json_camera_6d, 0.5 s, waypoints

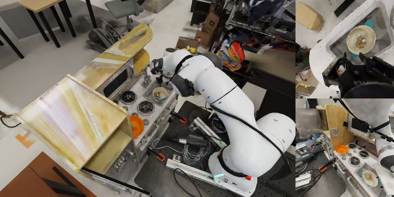R 126 -110 1296, -6 60 80, -95 21 -24, 56. Camera 1027, 0 -57 -82
{"arm": {"position": [0.126, -0.110, 1.296], "rotation": [0.312, 0.772, -0.554, -0.948, 0.214, -0.236], "gripper": 0.056}}

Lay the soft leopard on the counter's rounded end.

{"arm": {"position": [0.115, -0.096, 1.260], "rotation": [-0.367, 0.713, -0.598, -0.926, -0.343, 0.159], "gripper": 0.055}}
